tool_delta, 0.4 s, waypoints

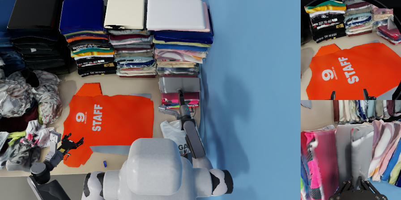R 190 1068 569, -3 33 94, -1 -94 33, 10. L -408 1079 282, 28 57 77, 94 0 -34, 70. Camera 1252, 1 90 43, 100 -1 0

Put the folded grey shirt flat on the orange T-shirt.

R498512495498499500490
